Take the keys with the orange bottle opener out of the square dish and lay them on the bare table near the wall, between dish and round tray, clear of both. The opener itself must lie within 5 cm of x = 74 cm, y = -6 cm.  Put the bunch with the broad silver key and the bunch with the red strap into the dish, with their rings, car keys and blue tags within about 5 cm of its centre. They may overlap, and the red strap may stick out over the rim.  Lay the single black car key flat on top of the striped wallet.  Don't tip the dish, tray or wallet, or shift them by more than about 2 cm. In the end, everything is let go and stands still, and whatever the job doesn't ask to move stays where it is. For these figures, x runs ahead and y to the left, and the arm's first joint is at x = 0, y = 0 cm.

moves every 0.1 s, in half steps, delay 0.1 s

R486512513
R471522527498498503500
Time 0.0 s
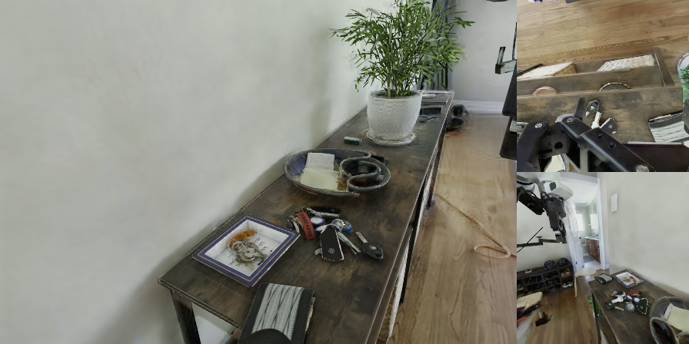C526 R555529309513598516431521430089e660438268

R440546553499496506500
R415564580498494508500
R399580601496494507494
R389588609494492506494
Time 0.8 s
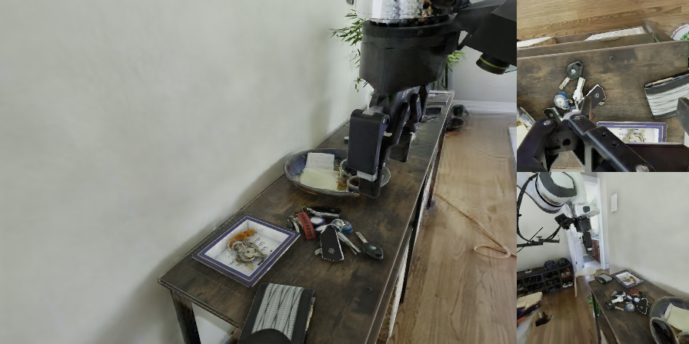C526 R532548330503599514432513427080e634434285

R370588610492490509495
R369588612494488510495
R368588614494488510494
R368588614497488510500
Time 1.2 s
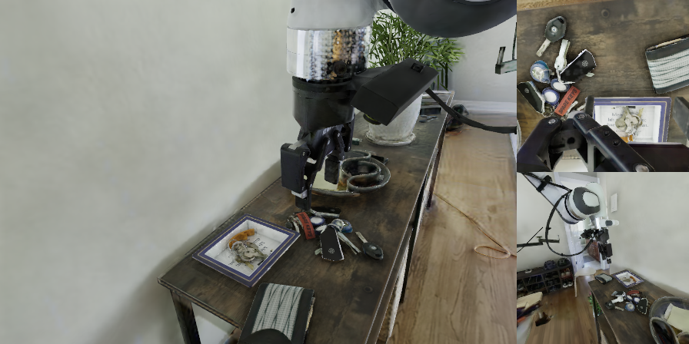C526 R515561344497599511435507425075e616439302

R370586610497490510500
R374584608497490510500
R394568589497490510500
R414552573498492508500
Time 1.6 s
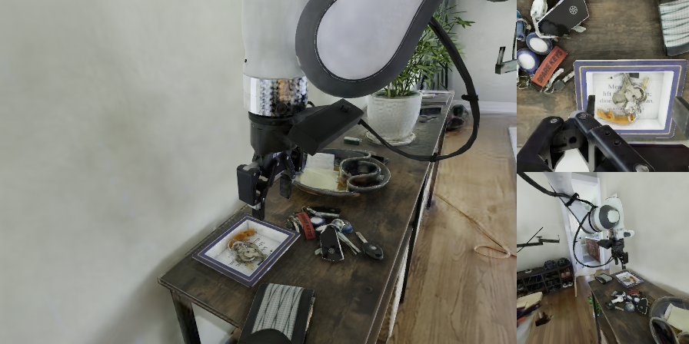C526 R499573358492599509437502422073e602449317

R443530551501494505500
R465510533502494504500
R479498520503494502500
R487492515503494502500
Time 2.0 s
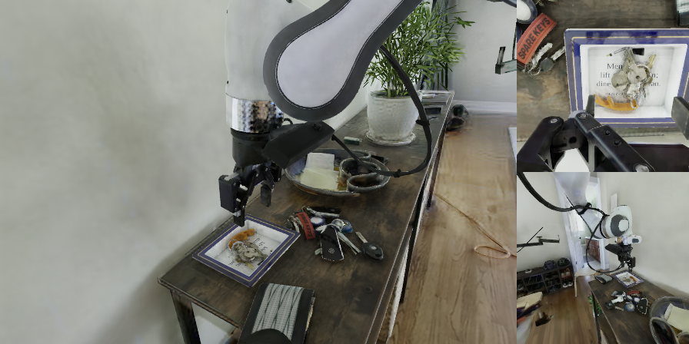C526 R492579364490599507438499422073e596457323

R490492513
R493494512
R495496509
R499500506
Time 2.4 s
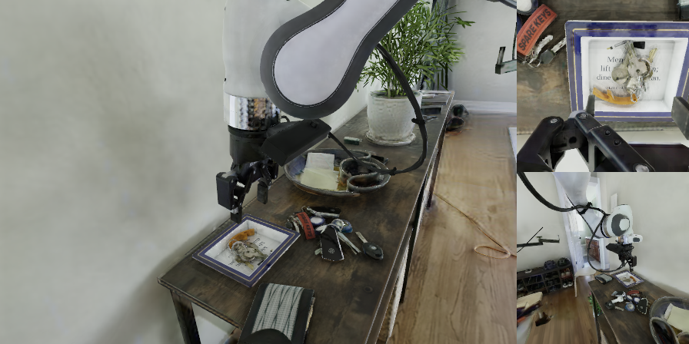C526 R491578365489599508439499421073e595457324

R500502504
R501502503
hold
hold
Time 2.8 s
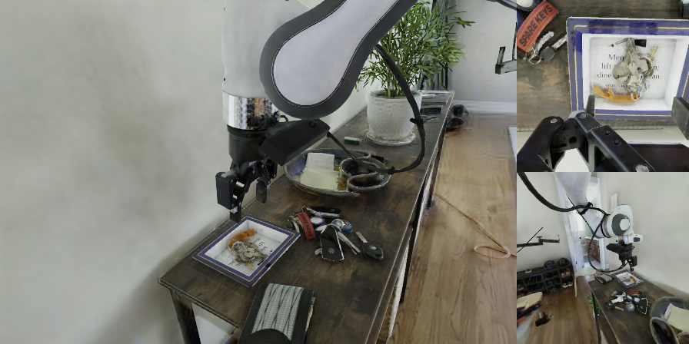C526 R490578366489599508440500420073e595458324

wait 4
R498516496
R496532495
R492558491
R485580487
R484580488
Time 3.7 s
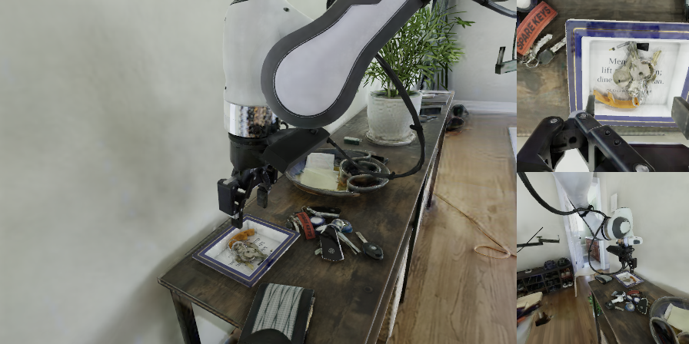C526 R491583365489599507441500419073e594460325

R481572489
R483556493502506501500
R486544497502506501500
R488538498502506501500
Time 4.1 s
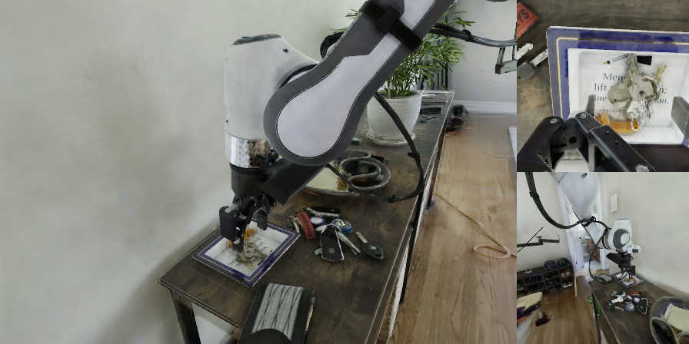C526 R490594364490599507442499419073e590465327

R489534499503506502500
R491524500503506502500
R491514500503506502500
R491504500503506499500
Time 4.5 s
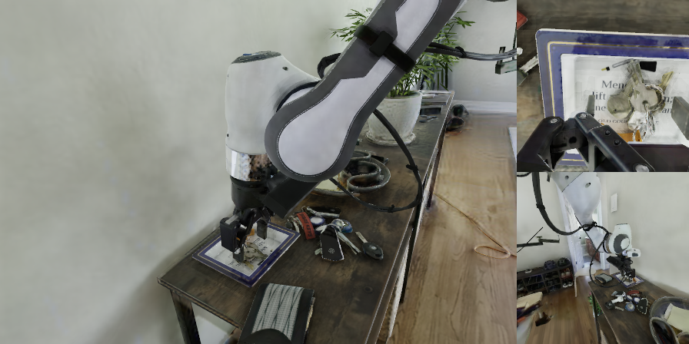C526 R489599364489599507442499419073e588468328

R492500498503506499500
R494498499503506499500
R497500498503506499500
hold
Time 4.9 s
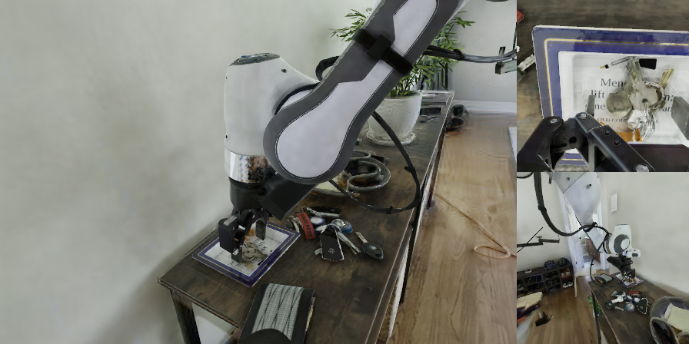C526 R488599364489599507441500419073e587468328

hold
hold
hold
hold
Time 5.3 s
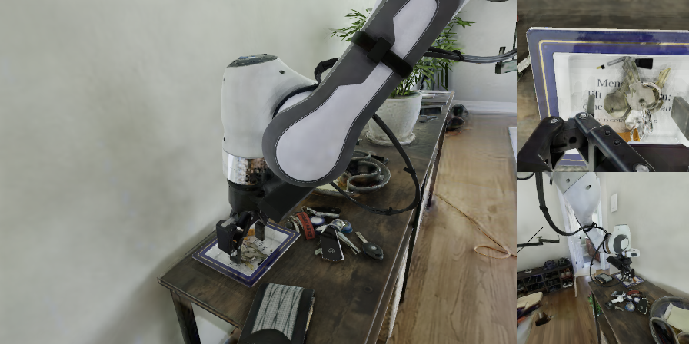C526 R488599364490599508440500420073e587468327

hold
hold
hold
hold
R501500498500500500460
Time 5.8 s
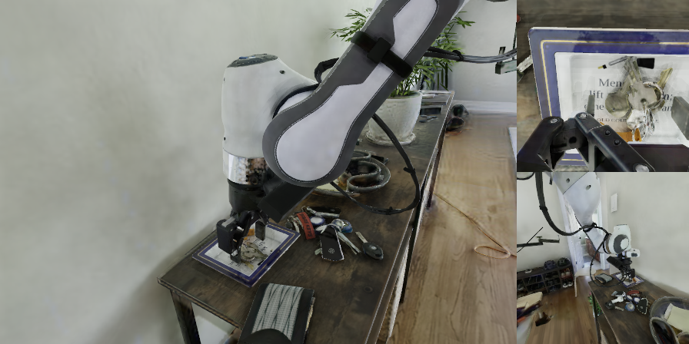C526 R488599364490599509439501420073e587468327

R501500498500500500460
R501500498500500500460
R501500498500500500460
R501500498500500500460
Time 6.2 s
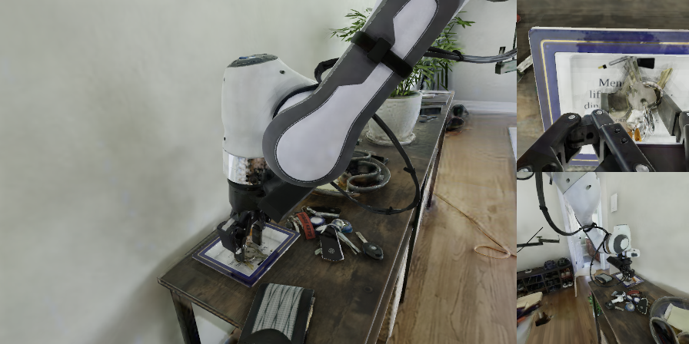C526 R488599364490599509440501420047e587468327

R501500498500500500460
R502502497498500499468
R505504496498500499473
R504504498498500499473
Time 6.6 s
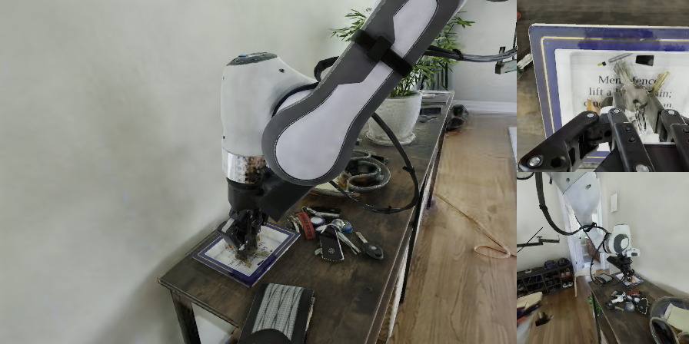C526 R488599364489599509440501420027e587468327

R504504498498500499473
R504486498
R504470498
R504440498
R504410498
R504376505
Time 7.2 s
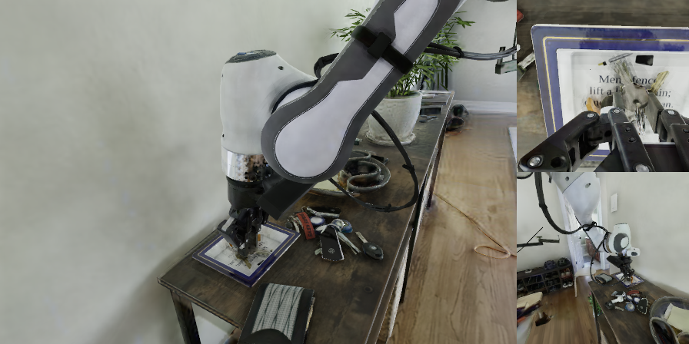C526 R488597364490599509440501420026e588467326

R507352511
R516366525
R522388538
R519428527
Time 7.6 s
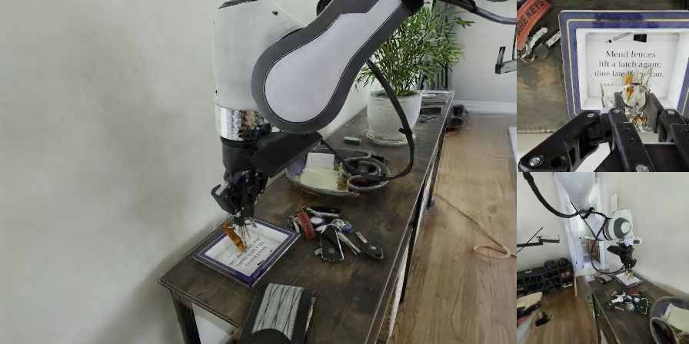C526 R488580367490599510438502422026e592460324

R513462514496496502490
R504480500495496501490
R500488491495494501490
R499486490495494501490
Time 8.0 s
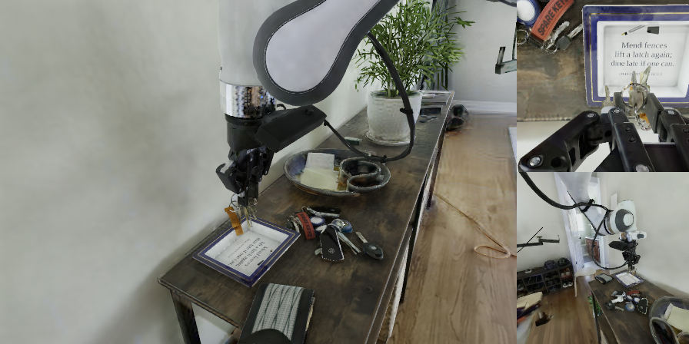C526 R490575371491599511438502422026e595458324

R498486492496494502490
R500486496
R503488499
R504488500
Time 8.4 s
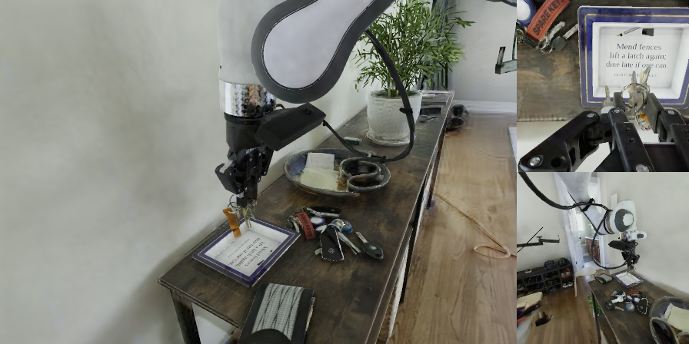C526 R490574369490599509439501420026e596457324

R504492500
R504496498
R504500498
R504502498
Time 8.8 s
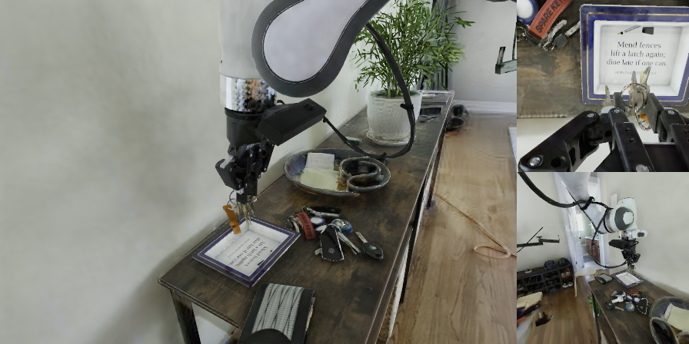C526 R490573370489599508440500420026e596457324

hold
hold
hold
hold
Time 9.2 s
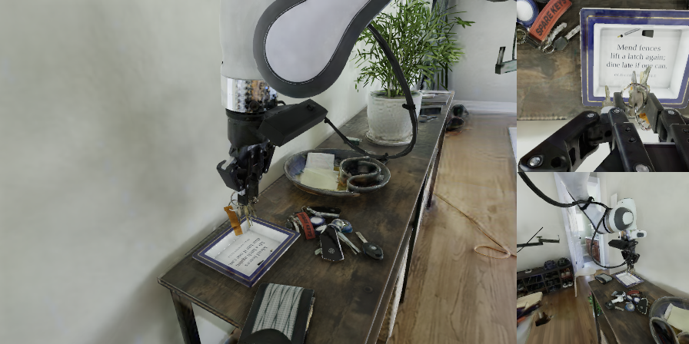C526 R490573369490599508440500420026e597457324

hold
R508502523499502502490
R515504546501504503490
R533508588502506504490
R543510622504508505490
R543530630503506506490
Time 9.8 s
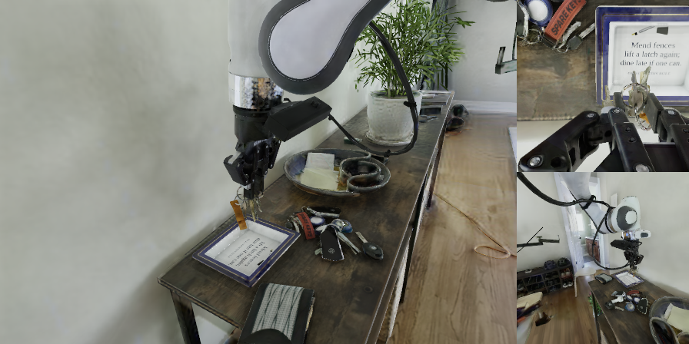C526 R494573376490599509438501422026e598457326

R537548625503506506490
R517582595501502505490
R499606571
R484608548
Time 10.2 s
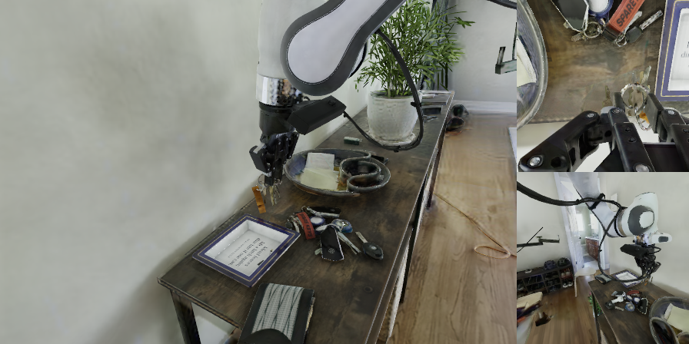C526 R504578393489599510435501424026e600459331

R477600540
R479586541
R483574546
R488568546505498503490
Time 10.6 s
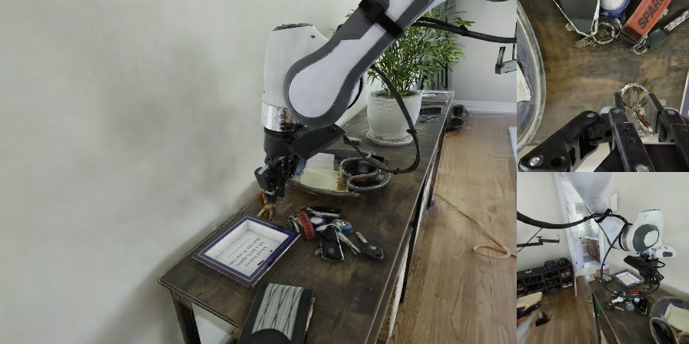C526 R504591397488599509435499424026e597466336

R490566542
R490554533
R488538525504496500490
R487522518504496500519
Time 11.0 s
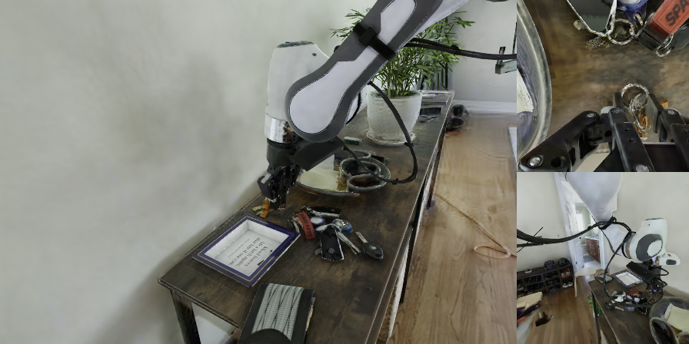C526 R505597401487599509434498425026e596470339

R488512516504496500519
R489512515504496500519
R490512513504496500512
R490514513
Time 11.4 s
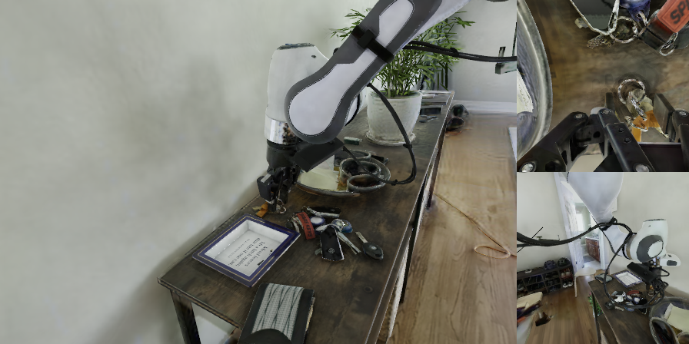C526 R505598401487599509434498425044e596471340

R490514513
R490514513
R490514513
R490514513
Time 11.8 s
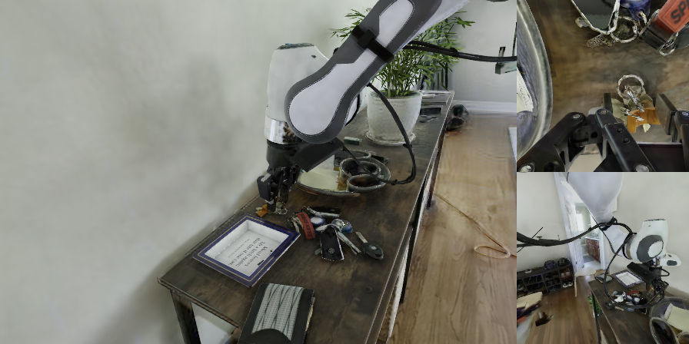C526 R505598401487599509435499424045e595471340

R491514511
R493510508
R497506505
hold
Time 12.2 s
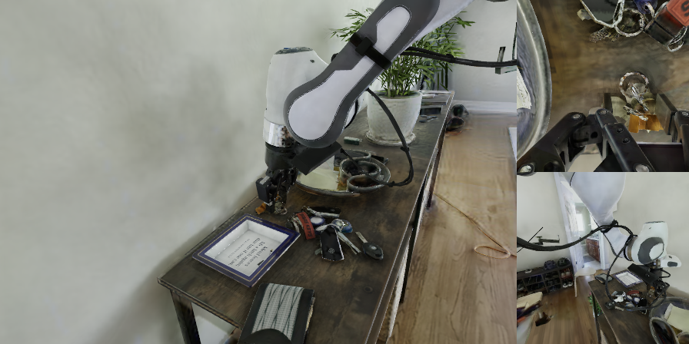C526 R504599402487599510436499423045e595473340

hold
R501496498
R501496498
R502498497
R502498497
R502498497
R502498497
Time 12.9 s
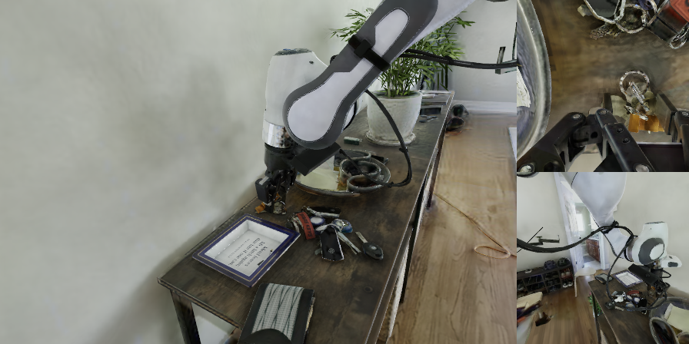C526 R503600403487599511436500423045e595473341

R502496497
R503496499
R503496499
R503478499
R504458498
R515426478498512499500
R527400458493524496500
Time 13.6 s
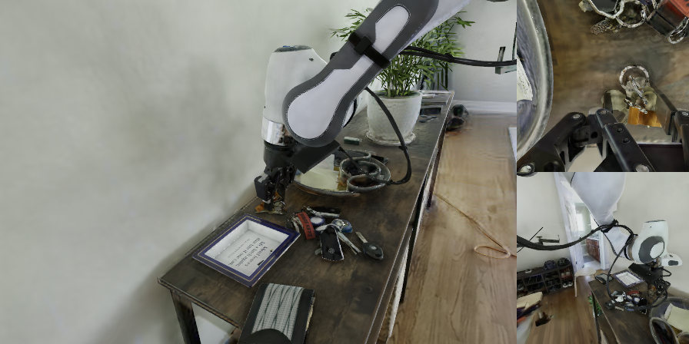C526 R503597404486598512436500423045e595472339

R544406426490534494500
R557422404488540493500
R568456389486550492500
R576484387484560491500
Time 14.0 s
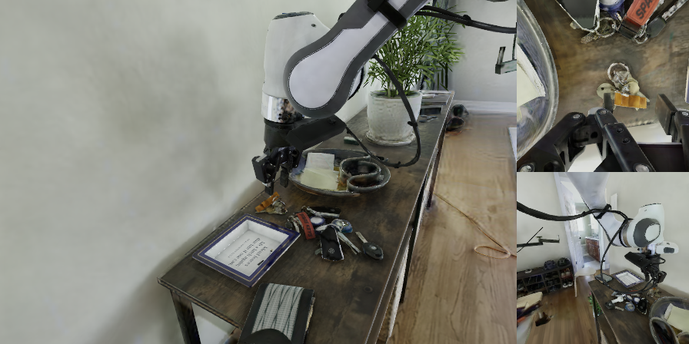C526 R505585397489599511425499434045e598462333

R585504376482568492500
R591514365482574492500
R592514364482572492500
R588510366483570493500
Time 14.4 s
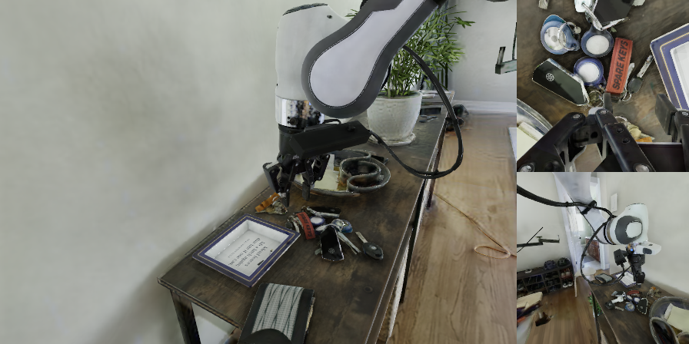C526 R515585380496600506408499462045e601454325

R571504391487556495500
R558500415492544498500
R539496448496530500500
R524496470497518501500
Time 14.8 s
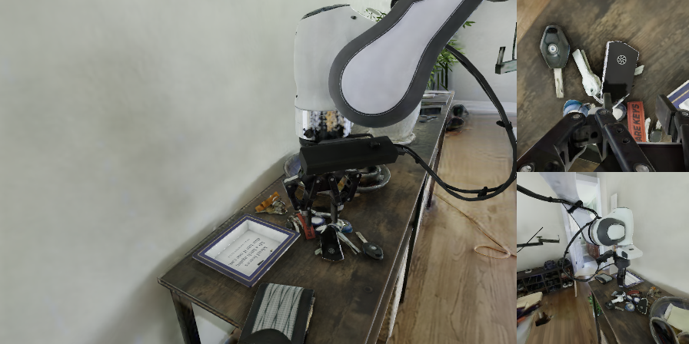C526 R524587366501600501401501487045e604449319

R514496483497510501500
R507496488497508501500
R504498489496506502500
R502498488496504502500
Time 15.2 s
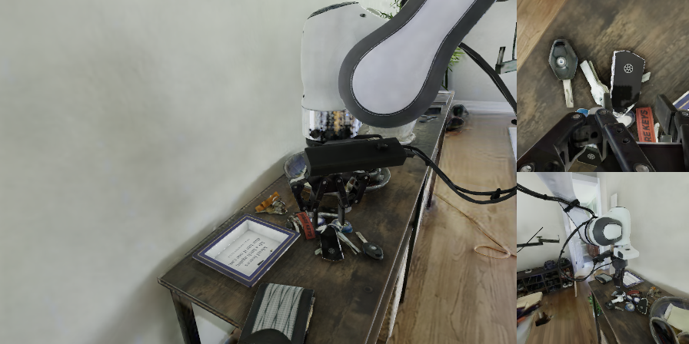C526 R526587364501600501400501492045e605448317

R501498489
R500498491
R499498495
hold
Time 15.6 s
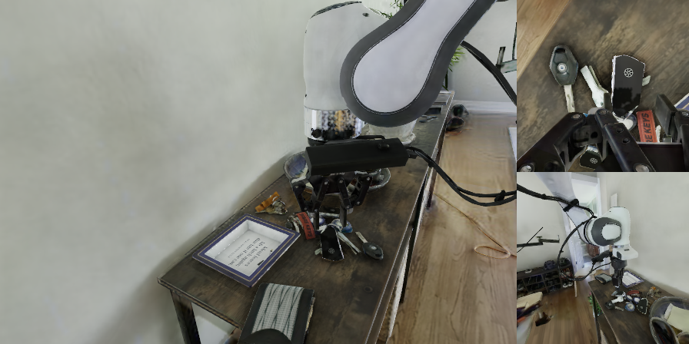C526 R527587363500600500400500494045e606447317

hold
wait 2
R500520491500500500506
R502542485500502500506
R502556485500504500505
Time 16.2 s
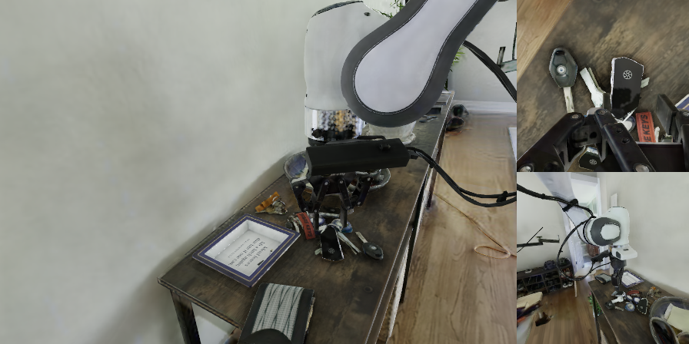C526 R527587362500600499400500493049e606447317

R500566488
R498566496
R496564502
R495548509
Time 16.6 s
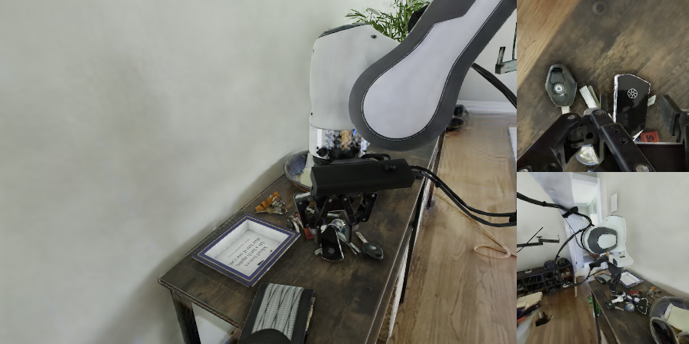C526 R527594359499600499400499494052e603449318

R496532511
R495520513
R494512515
R494510515
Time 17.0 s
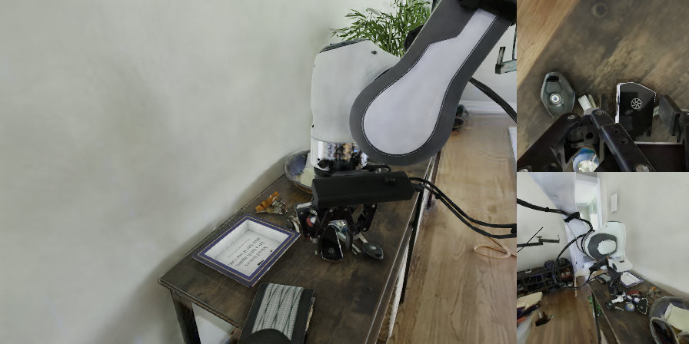C526 R528598359499600498400499494052e602451320

R494510515
R493510512
R495510509
R495508504
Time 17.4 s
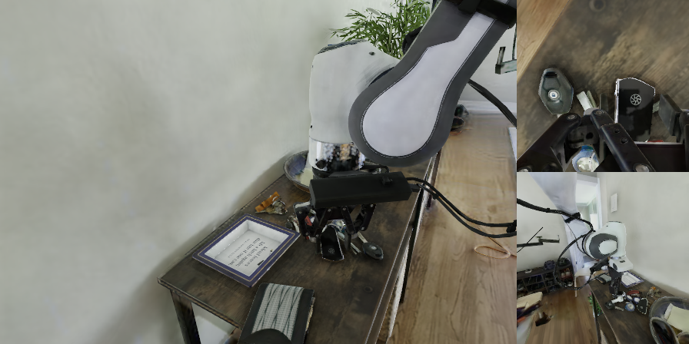C526 R527598360499600499400499495052e601451320

R499504502
hold
hold
hold
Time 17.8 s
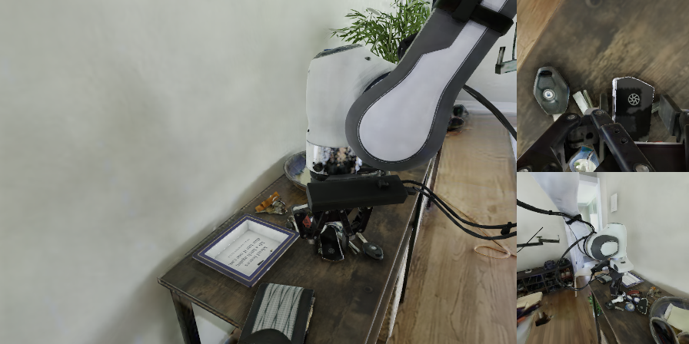C526 R527600360500600500400500495052e600453321

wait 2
R503498499
hold
R503498499
hold
R503498499500500500460
R503498499500500500460
R503498499500500500460
R503498499500500500461
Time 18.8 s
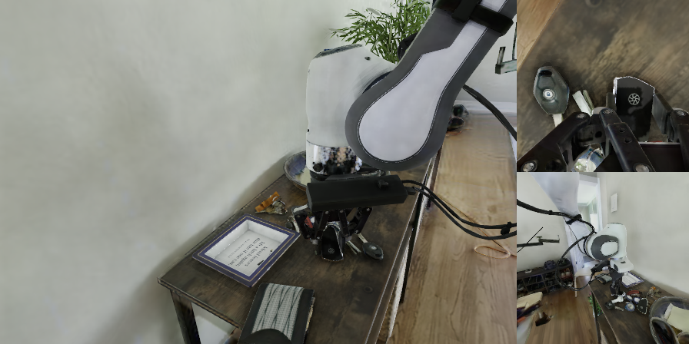C526 R527600360500600500400500495038e600453321

R503498499500500500464
R503498499500500500464
R503480499500500500464
R503460499
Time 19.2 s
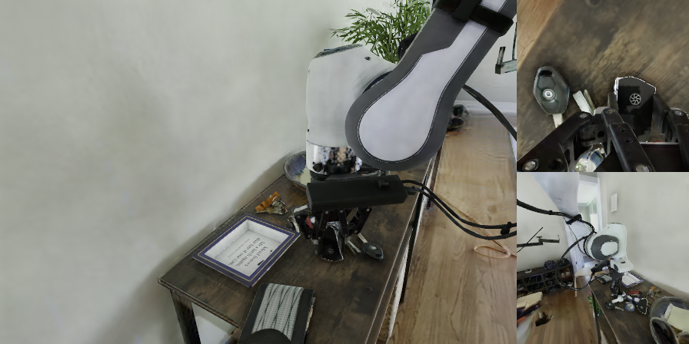C526 R527600360500600500400500495036e600452320

R503430499
R504404498
R495378493
R490360485
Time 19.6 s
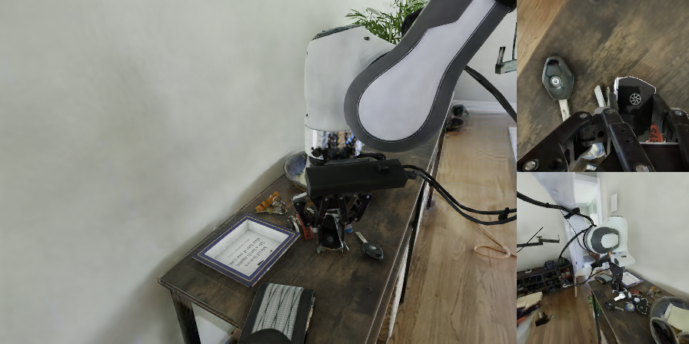C526 R527592362501600501400501495036e603449317

R472376477
R458398473
R463438476
R471474481
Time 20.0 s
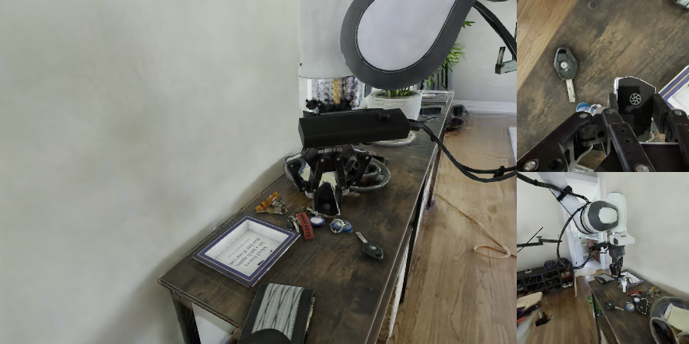C526 R524574360501600502400501495036e610443311

R480494486495500501490
R485502489493502500490
R484502491495502501490
R483502493495502501490
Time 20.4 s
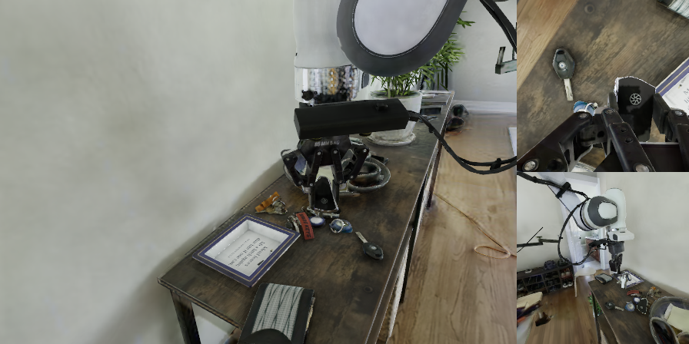C526 R523572359501600502400501495036e611442310

R483502493
R486502497
R491502500
R496502502
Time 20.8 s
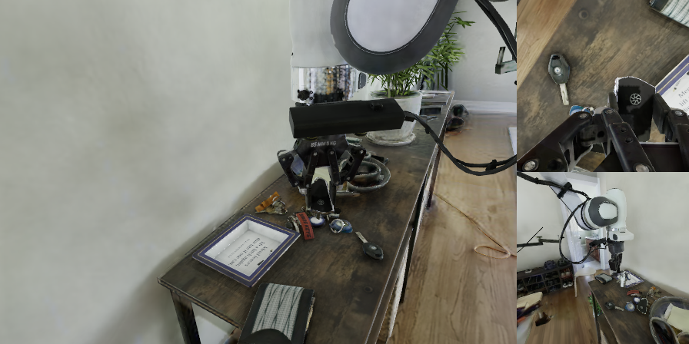C526 R521571358500600500400500496036e610443310

hold
hold
R503500502
R503498502
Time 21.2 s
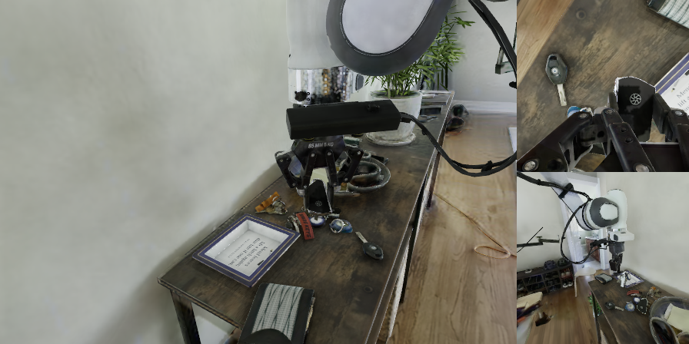C526 R520572358500600500400500496036e610443311

R503498502
hold
hold
hold
hold
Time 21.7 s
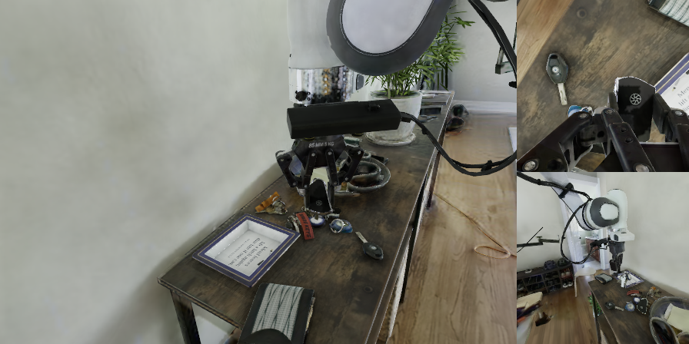C526 R521572359500600499400500496036e610443311

hold
R482498492500508500490
R461500484500516500490
R418500470500534500490
R381504458500548500490
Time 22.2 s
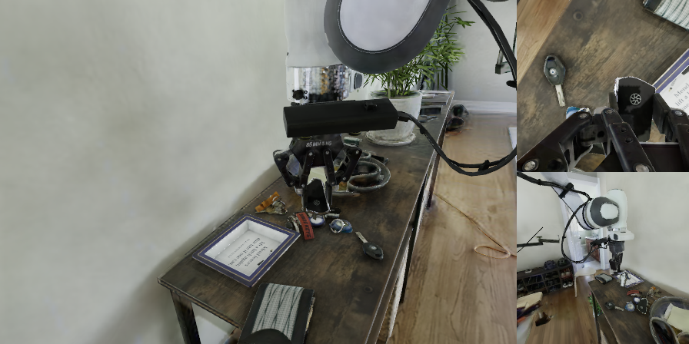C526 R518571358500600499400500499036e609444311

R355510452501558498490
R344516450501564498490
R359536468502556497490
R378554488503546495490
